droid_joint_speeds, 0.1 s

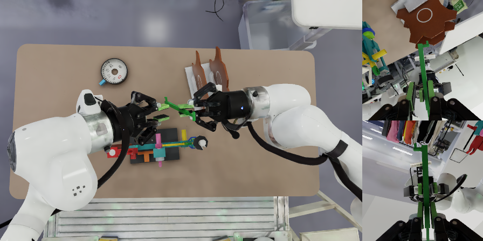R joints -54 77 97 -114 24 143 61, 557 -37 359, -12 99 12, -92 -7 -39, 9. L joints 14 -6 -41 -115 -62 138 -69, 553 16 350, 28 -76 -59, 92 3 40, 18. Camera 476 10 1020, 8 -6 -99, 0 -100 6

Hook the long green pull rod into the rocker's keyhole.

[0.00, 0.00, 0.00, 0.00, 0.00, 0.00, 0.00, 1.00, 0.10, 0.04, 0.03, 0.33, 0.78, -0.60, -0.14, 0.76]
